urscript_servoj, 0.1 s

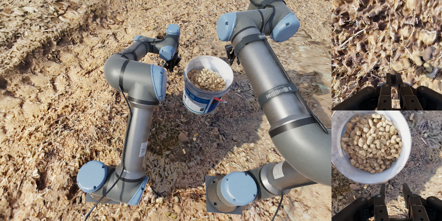R joints -74 -89 -86 -94 90 5, 504 -272 411, 1 0 -100, 18 -98 0, 30. L joints -100 -138 -66 -65 90 -45, 740 13 74, 1 0 -100, 56 -83 0, 10. Camera -125 2 1017, 50 2 -86, 7 -100 2
servoj([-1.2933, -1.5606, -1.5038, -1.6381, 1.5763, 0.0866]) # right
rq_move(168) # right
servoj([-1.7492, -2.4165, -1.1583, -1.1296, 1.5787, -0.7862]) # left
rq_move(225) # left

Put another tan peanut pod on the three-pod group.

servoj([-1.7527, -2.5661, -0.9242, -1.2131, 1.5799, -0.8833]) # left
rq_move(224) # left
